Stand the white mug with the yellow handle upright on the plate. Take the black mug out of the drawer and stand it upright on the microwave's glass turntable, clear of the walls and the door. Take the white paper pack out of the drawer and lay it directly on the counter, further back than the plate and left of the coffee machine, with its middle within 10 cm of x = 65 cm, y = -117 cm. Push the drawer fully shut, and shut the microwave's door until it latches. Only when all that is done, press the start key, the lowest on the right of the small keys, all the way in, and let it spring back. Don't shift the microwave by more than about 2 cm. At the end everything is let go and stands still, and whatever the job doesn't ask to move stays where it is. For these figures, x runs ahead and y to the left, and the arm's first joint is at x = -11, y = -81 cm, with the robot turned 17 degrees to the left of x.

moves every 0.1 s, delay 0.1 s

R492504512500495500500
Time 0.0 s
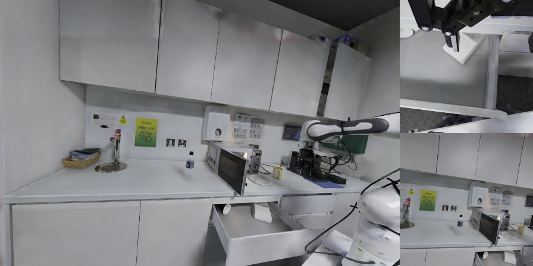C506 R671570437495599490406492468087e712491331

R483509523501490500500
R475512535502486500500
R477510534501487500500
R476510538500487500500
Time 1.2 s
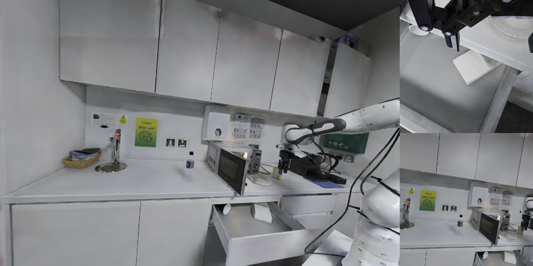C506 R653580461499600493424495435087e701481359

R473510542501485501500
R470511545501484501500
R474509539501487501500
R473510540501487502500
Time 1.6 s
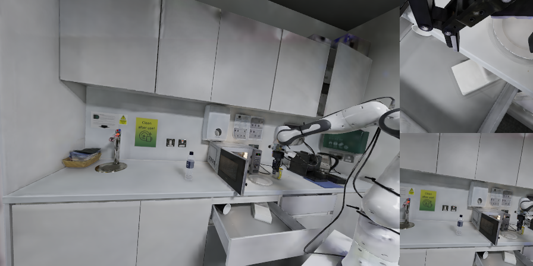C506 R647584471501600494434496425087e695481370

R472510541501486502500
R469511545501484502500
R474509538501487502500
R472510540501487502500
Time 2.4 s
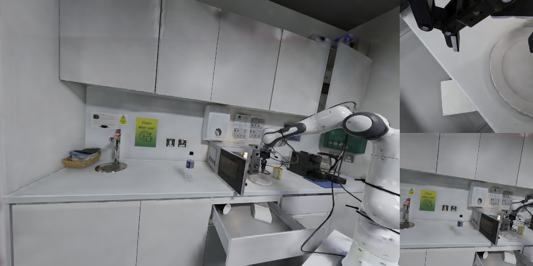C506 R634591490502600497457498410087e681485389

R470511542501486502500
R468511544502485502500
R471510538501487502500
R472510535501488503500
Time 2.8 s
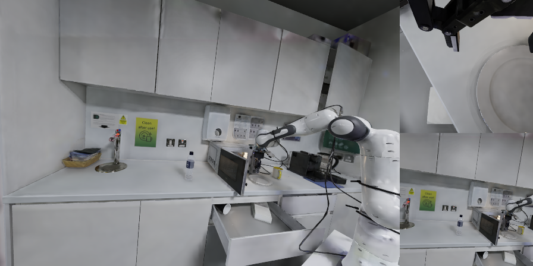C506 R627594500503600498470499405087e675490397

R475508532501490503500
R478505529501491503500
R481504526501492502500
R484503523501493502500
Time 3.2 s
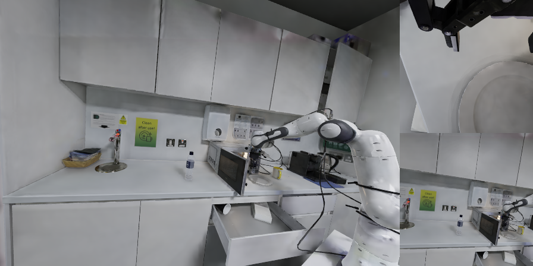C506 R622597506503600499479500402087e671494403

R486502519500494502500
R488501517500495502500
R489500515500496502500
R490500514499496502500
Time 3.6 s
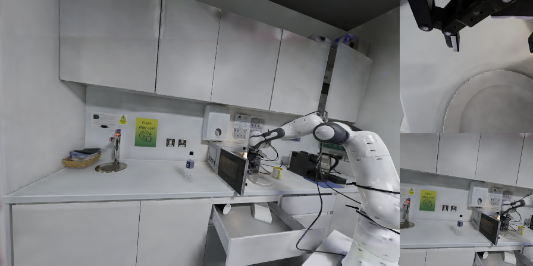C506 R619598510503600500483501401087e669496407

R490500513499496502500
R492500510499496502500
R494499507499497502500
R495498505499498502500
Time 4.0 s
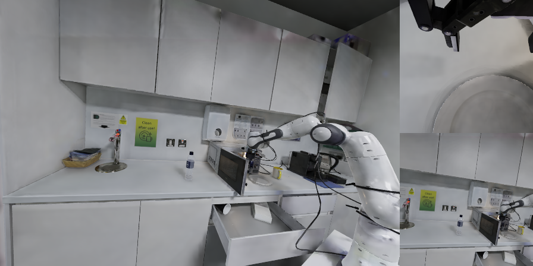C506 R618599513503600501486501401087e668498408

R496497504
R496497503
R496497503
R497498502
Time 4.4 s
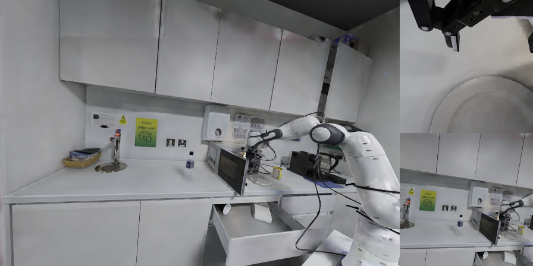C506 R617599513502600501487501401087e668498409

R498499501
hold
hold
hold
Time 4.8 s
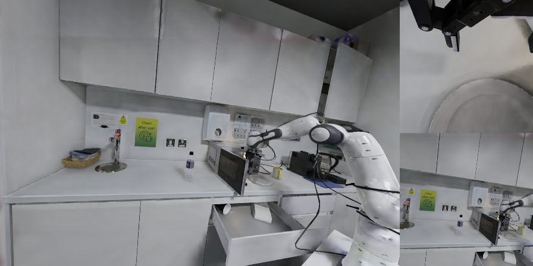C506 R617598514501600500487501401087e668499410

hold
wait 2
R503514500
R505528501
R507542502
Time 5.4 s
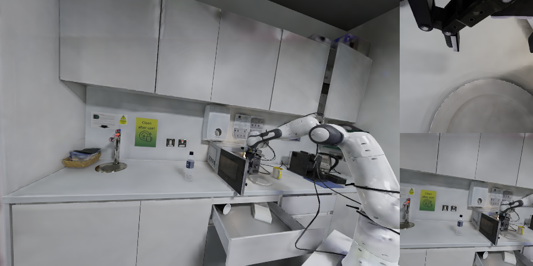C506 R617600514501600499487499401087e667500411

R507550504
R510548504
R512543503
R514527501
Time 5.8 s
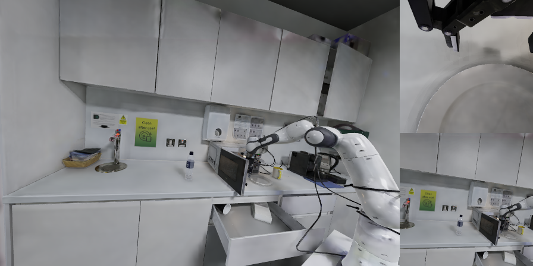C506 R620614514502600498487498401087e666503414

R515513500
R521503498503500502500
R526499496503500502500
R534497493503500502500
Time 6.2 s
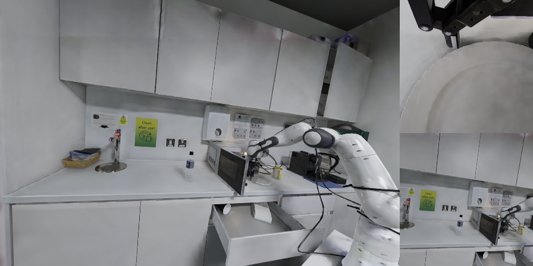C506 R625619515502600498487498401087e667504416

R541496490
R545496488
R547495486
R540495486
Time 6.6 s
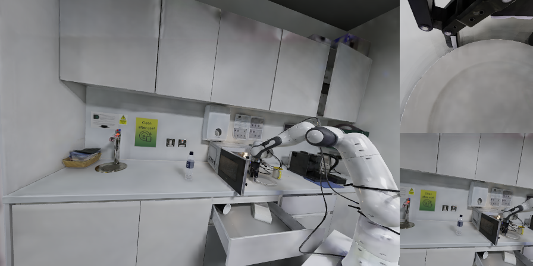C506 R636619515501600497487498401087e671501415

R534495486
R516490489
R502485491
R496473493503500500500
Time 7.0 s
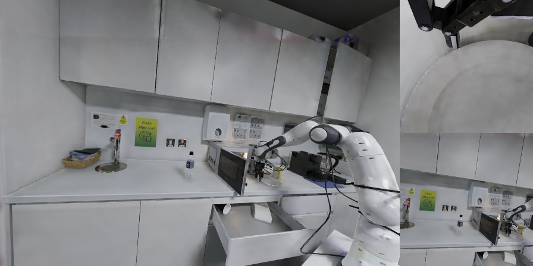C506 R643618514501600498487498401087e674498412

R495464493
R498469492
R501477492
R503487493
